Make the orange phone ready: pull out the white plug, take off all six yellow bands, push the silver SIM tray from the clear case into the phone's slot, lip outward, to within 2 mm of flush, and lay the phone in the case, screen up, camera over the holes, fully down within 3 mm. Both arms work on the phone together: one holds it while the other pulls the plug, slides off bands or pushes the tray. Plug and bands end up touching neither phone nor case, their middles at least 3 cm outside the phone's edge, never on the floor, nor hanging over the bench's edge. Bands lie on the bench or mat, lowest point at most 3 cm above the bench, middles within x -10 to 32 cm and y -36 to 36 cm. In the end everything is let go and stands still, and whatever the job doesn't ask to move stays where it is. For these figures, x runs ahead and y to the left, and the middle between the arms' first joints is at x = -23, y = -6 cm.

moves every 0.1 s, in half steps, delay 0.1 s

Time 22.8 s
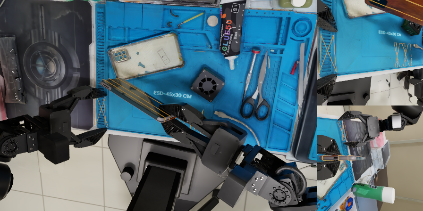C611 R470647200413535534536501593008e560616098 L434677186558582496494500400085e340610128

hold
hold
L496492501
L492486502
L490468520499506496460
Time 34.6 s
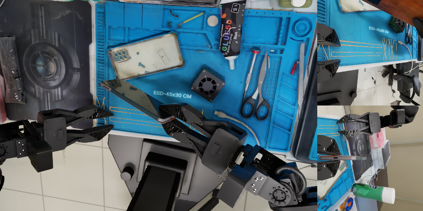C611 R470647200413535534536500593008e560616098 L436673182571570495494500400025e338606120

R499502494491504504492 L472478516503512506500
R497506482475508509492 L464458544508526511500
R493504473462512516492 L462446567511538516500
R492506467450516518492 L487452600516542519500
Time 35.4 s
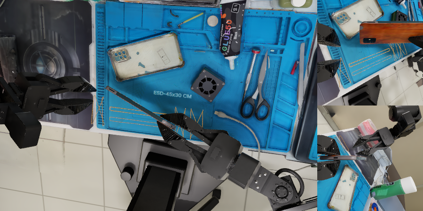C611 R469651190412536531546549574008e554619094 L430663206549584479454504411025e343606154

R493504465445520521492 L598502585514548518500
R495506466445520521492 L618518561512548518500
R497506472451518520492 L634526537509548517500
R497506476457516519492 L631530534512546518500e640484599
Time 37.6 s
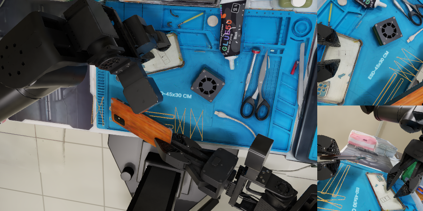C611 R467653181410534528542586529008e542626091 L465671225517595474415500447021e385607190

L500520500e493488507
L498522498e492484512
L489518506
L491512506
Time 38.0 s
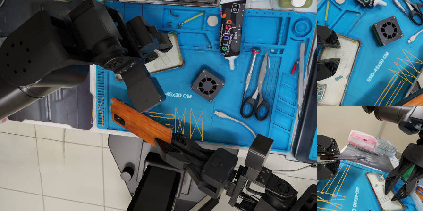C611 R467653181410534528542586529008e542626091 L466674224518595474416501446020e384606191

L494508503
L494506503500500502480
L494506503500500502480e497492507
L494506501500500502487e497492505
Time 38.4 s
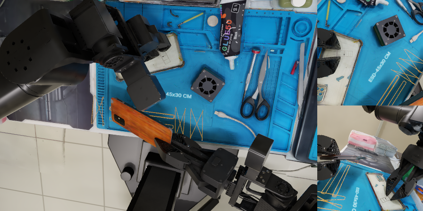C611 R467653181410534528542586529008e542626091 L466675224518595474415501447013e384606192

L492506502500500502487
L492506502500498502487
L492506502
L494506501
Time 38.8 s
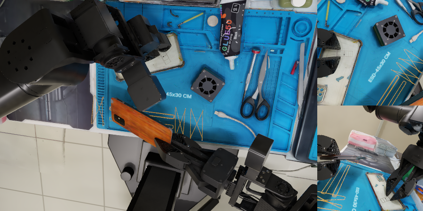C611 R467653181410534528542586529008e542626091 L466675225518595474416501447013e384605192

L494506501
L494506501
L494506501
L494506501
L494506501
L494506501
L494506501
L494506501
L494506501
L494506501
L494506501
L494498501
L494490499500500500490
L485468499507512495490
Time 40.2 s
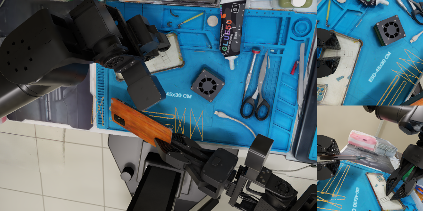C611 R467653181410534528542586529008e542626091 L466675225517595475416501446013e383605192

L483444497514522487490
L469426496522534479490e422460499
L460418495528544474490e407454492
L448426482532548475490
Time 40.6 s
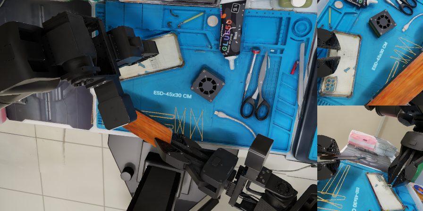C611 R467653181410534528542586529008e542626091 L460664224523596482408515464013e372601191

L449434467532546473490
L448448451528544474490
L448462445524540477490
L466480452515526485490
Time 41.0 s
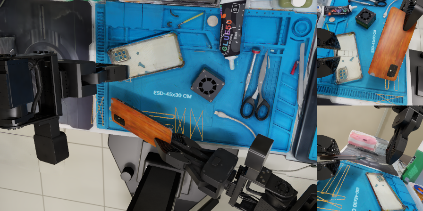C611 R467653181410534528542586529008e542626091 L450653217536593493407536501013e354593184

L480494459509514492490
L496500468503508495490
L499504476
L503500485
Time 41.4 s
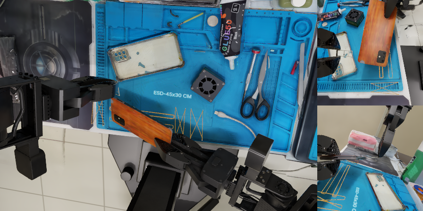C611 R467653181410534528542586529008e542626091 L446652210540592496409540512013e346590178

L504498491
L505496495
L505496495
L505496495
L505496495
L504498497
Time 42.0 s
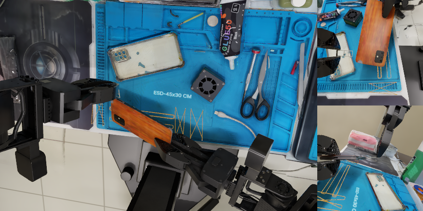C611 R467653181410534528542586529008e542626091 L446652209540592495409540512013e345590178

hold
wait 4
L501504494496494499490
L502508487491490498490
L499508484494494499490
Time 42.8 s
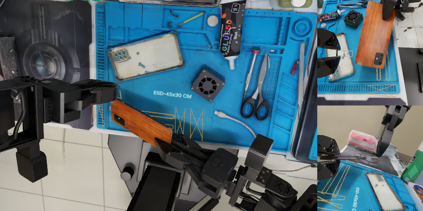C611 R467653181410534528542586529008e542626091 L447653208541591494409542508013e345590178

L498506490
L499504494
L499504496
L499504496
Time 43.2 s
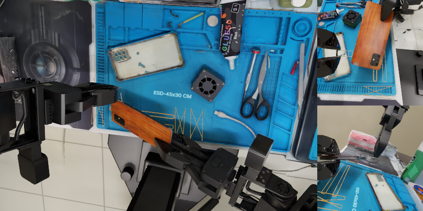C611 R467653181410534528542586529008e542626091 L447653207541591493409542507013e344590177

L500504498
L500504498
L500504498
L500504498
L500504498
L500504500
L500504500
L500502498
hold
L500498500
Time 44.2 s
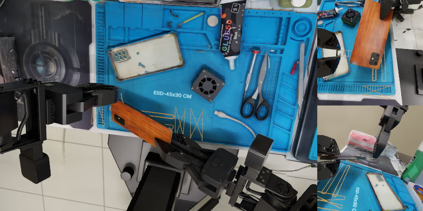C611 R467653181410534528542586529008e542626091 L447654207541591493409542507013e344591177

hold
L498496498
L498496498
L498498500
L500500500
L500502500
hold
L500502500502502500490
L500502500502504502490
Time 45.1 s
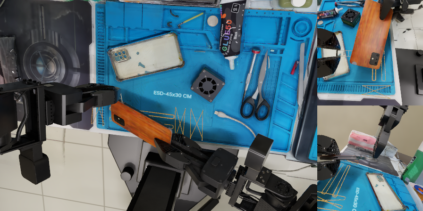C611 R467653180410534528542586529008e542626091 L446654207541591494409542507013e344591177

L500500498503508504490
L502500498505512503490
L502498502504508501490
hold
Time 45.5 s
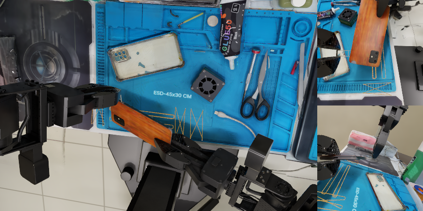C611 R467653180410534528542586529008e542626091 L446654206540592493409540513013e345591177

hold
hold
L500500500502502502490
L500500500502504502490
L502500498505510503490
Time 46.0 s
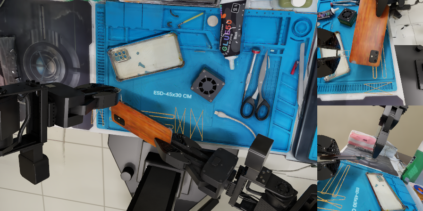C611 R467653181410534528542586529008e542626091 L446654206539592493409540515013e346591178

L501500496507512505490
L500502492507512505490
L500504490505512505490
L500504490503508504490
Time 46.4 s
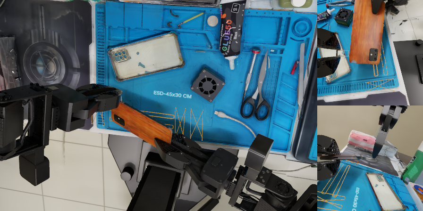C611 R467653181410534528542586529008e542626091 L447654205536593494410537522013e347591179

L500504492
L499502494502502502514
L499502496500502502508
L500500502500502500506
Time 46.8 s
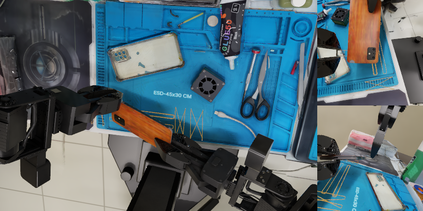C611 R467653181410535528542586529008e542626091 L447655204535594495410535525016e348591180

L503498507
L505496515
L508494521
L505496517500500500487
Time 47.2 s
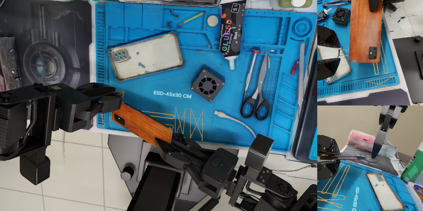C611 R467653181410535528542586529008e542626091 L447655206535594494410535526020e348591180

L504498509500500500487
L502504502500500500490
L503506495
L502508489
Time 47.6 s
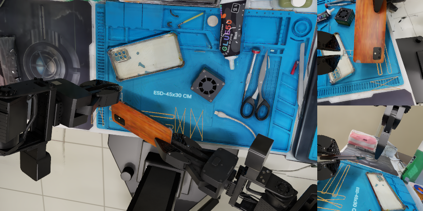C611 R467653181410535528542586529008e542626091 L448654208535594495410535526005e350592181

L500508482
L498510478
L493510477
L495510476
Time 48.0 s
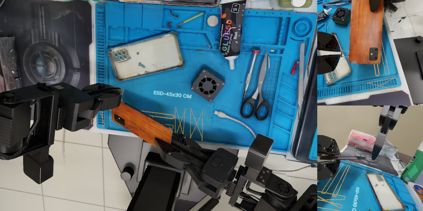C611 R467653181410534528542586529008e542626091 L448656205535593495410535526003e349592180

L496510478
L497508482
L495506487
L496504491
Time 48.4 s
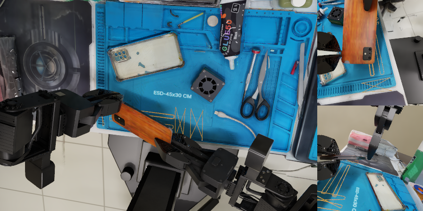C611 R467653181410534528542586529008e542626091 L447657202535593495410535526003e347592179

L499502496
hold
hold
L495498507
L492494514
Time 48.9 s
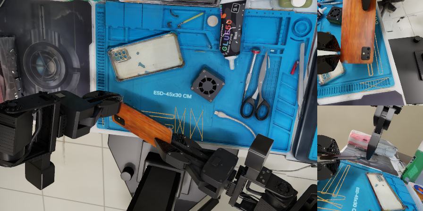C611 R467653181410534528542586529008e542626090 L447657202535593494410535526003e347592178

R500500500507498497492e533480493 L485488527494492501540
R500500500517496495492e543474490 L479482537490486502540
R499504494532488486492 L472484534482476503540
R495504493543484481492 L470486526476470505540
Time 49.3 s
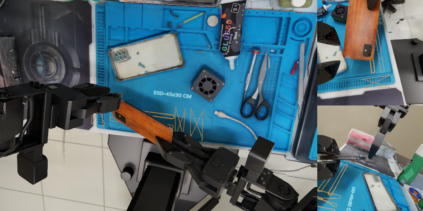C611 R468653182411534530544581538008e547623089 L444655205535593490408536517036e347591179

R495500495553482479492 L469490520474468505540
R494504489555482479492 L471488520474468505531
R491504487555482477492 L471488520474468505517
R491506487553480477492 L471488520474468503506
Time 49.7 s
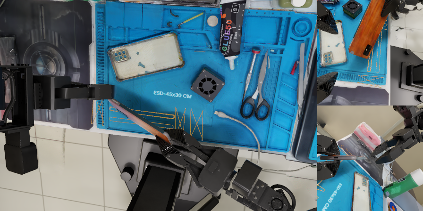C611 R468653183413535535549547573008e554615084 L438653208535591478407533487083e345589178

R494504491555480477492 L471490518474468503500
R497506494555482477492e502486481 L471490516474466505500
R497508494553484479492e497492484 L482492503473468505500
R498504498551484480492 L491494496473468505500e493508487
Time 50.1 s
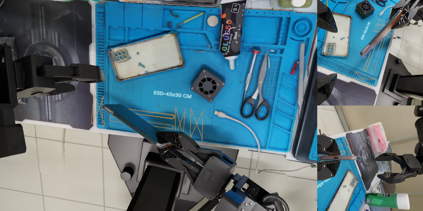C611 R467652183414535537543510590008e557612081 L434651210539587471411527463084e343588177

R498504498549482478492 L501496484474468503500e493510485
R498502502551482478492 L511494475474470503500
R499498506552480476492 L513494473472470503500
R501498506552478474492 L513492471472470503500
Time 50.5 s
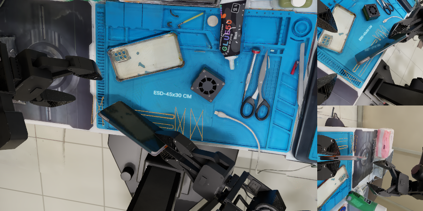C611 R467653183414534538527465590008e558611082 L435650206545581462424512437084e341588174

R500494508554478475492e503508516 L511494471474468503500
R500494508556480475492e499510515 L513494473474470503500
R502492512556480475492 L511496471472470503500
R502492512556480475492 L513494473472470503500
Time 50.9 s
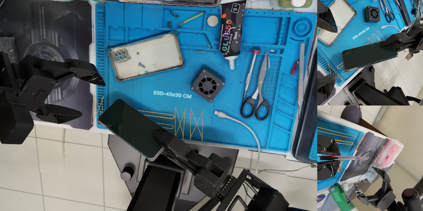C611 R466652183414534538506433574008e559612085 L438649201551575458438498422084e340588172

R503492514556480475492 L519498472478474504500
R502490512554480475492 L529502470484480503500
R502490512545482481492 L542506465490490500500
R502490510536486485492 L554510465496496499500
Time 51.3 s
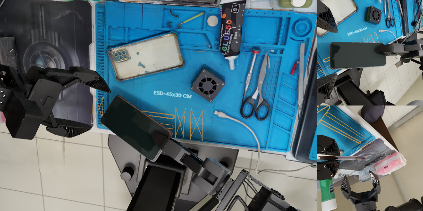C611 R466651184414535538483411543008e561612089 L442649195557570457453485413084e339589171

R502494510521494492492 L554510465e526540507
R502494508509498496492 L547508468e525540505
R501494504 L529502482
R500494502 L513498493
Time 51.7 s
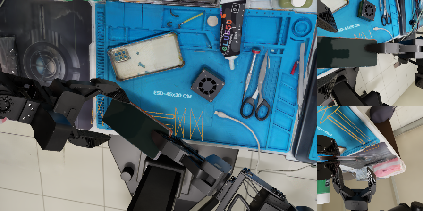C611 R466650185415535538476408531008e561612091 L452652189557569456454483413084e343595172

R500496502
hold
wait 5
L504502499
L507504497
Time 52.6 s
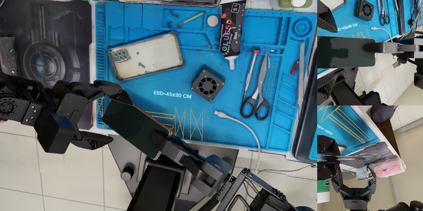C611 R466650185415535539476408530008e562612091 L452651189558569457454484413084e344596173

L515510491
L520516488498500500500
L516516489
L509514492
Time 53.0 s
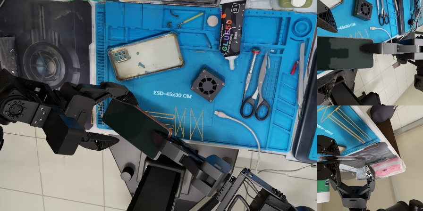C611 R466650185415535539476408530008e562612091 L456653187558569456454484413084e346597173

L502508498
L500504498
hold
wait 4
L500500500498500500474
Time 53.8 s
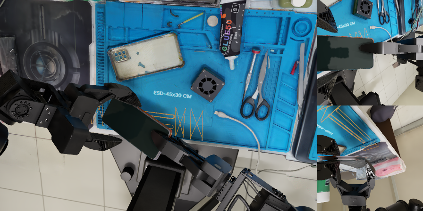C611 R466650185415535539476408530008e562612091 L456655187558569456454483413084e346598173

L500500500498500500474
L500498500500502498478
L500498500500502498485
L500500500500500500485
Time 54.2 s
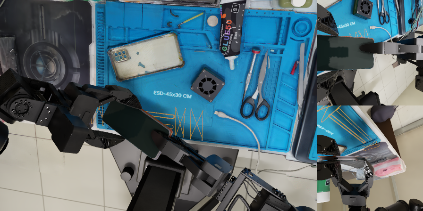C611 R466650186415535539476408530008e562612091 L456655187558569456454483413073e346598173

L500500498500500500485
hold
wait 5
R500500500500500500520
R500500500500500500520
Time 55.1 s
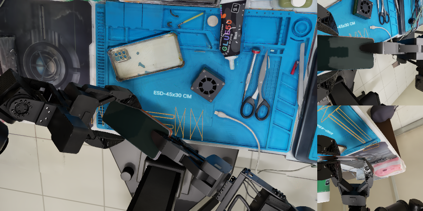C611 R466650186415535539476408530009e562612091 L456655187558569456453483413073e346598173

R500500500500500500518
R500502500500500500508
hold
hold
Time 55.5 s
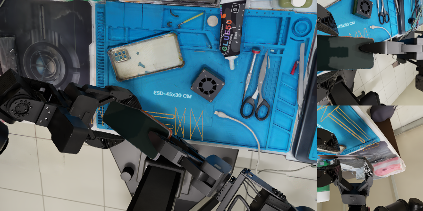C611 R466649185414534539476408530027e562612090 L456655187558569456453483413073e346598173

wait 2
R513496495
R524490489
R551478478
R567468469
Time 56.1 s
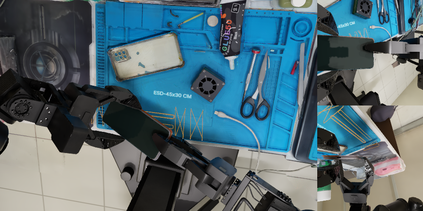C611 R471647183414534539477407530027e565607088 L456655187558569456453483413073e346598173

R573460467 L503506514501492504490
R567454469 L503510526503484507490
R543464479 L508520551506466511490
R524480489 L512528571509454517490
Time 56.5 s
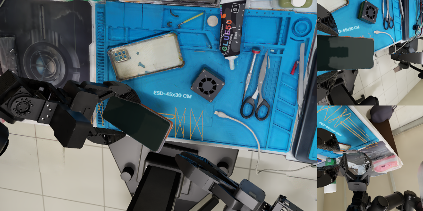C611 R483638178414534539477407530027e571596083 L456658193559573466467483407073e348600174

R509490494 L511534579510448520490
R504498497 L515532579512446518490
L515532577512448518490e565566500
L514532573510452518490e582570500
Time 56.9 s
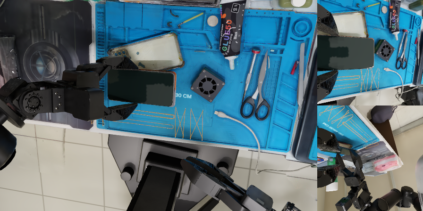C611 R484637178415534539477408530027e571594082 L456666210554584495508490401073e355606175

L513528557507466513490
L506528544506480511490
L499522527504490509490
L502512512
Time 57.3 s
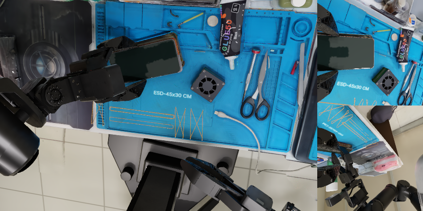C611 R484637177414534539477408530027e571594082 L457671219546588508525495403073e365614175

L502502508
L501500506e500492508
L501500504e500492508
L497500507
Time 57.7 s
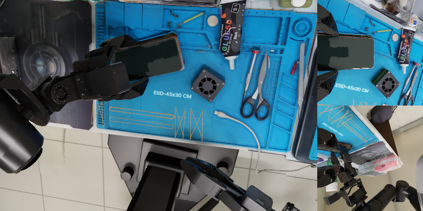C611 R484637177414534539476408530027e571594082 L458672219546589508525495403073e366614176

L497500507
L499500504
hold
hold
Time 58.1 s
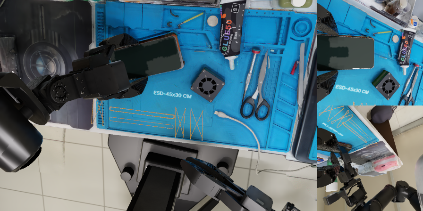C611 R484637177414534539476408530027e571594082 L457672220545589508526496403073e366613177

hold
L500502500
L498504500
L496506499
L494510499
L493510497499500504490
L491508498e496486513
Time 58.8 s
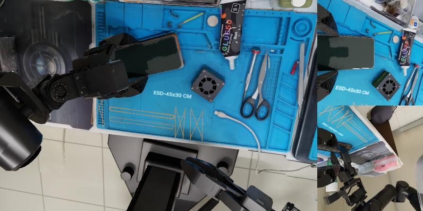C611 R484637177414534539476408530027e571594082 L457673220545589508526496403073e366613177

L498502500501500504490e499484516
L493502507501500506490
L497502507
L503500504502500502490
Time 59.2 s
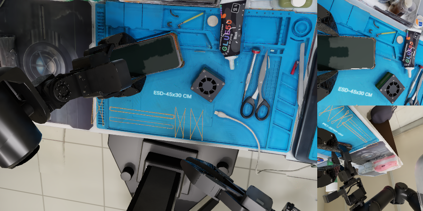C611 R484637177414534539476408530027e571594082 L456674221542590508526497403073e366611179

L502500502
L502502500504500501490
L502504498506500501490
L503504495506502501490e494492503
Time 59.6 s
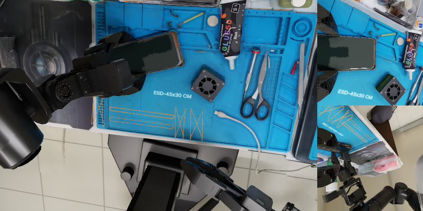C611 R484637177414534539476408530027e571594082 L455674222541591511526500404073e366611179

L503504495504502501490e493488507
L496502503507500503490
hold
L501502496
